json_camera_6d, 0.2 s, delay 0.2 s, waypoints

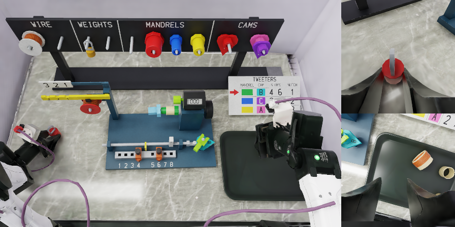R 283 87 819, -20 -20 96, 96 -25 15, 47. L -424 72 981, 47 -69 56, 88 45 -18, 34. Camera 951, 3 -46 -89
{"right": {"position": [0.283, 0.087, 0.819], "rotation": [-0.208, -0.947, -0.245, 0.957, -0.249, 0.151], "gripper": 0.047}, "left": {"position": [-0.424, 0.072, 0.981], "rotation": [0.122, -0.574, -0.810, 0.876, 0.446, -0.184], "gripper": 0.034}}

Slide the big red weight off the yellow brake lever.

{"right": {"position": [0.283, 0.088, 0.819], "rotation": [-0.211, -0.948, -0.239, 0.956, -0.251, 0.151], "gripper": 0.046}, "left": {"position": [-0.419, 0.078, 0.983], "rotation": [0.105, -0.591, -0.800, 0.868, 0.447, -0.217], "gripper": 0.000}}
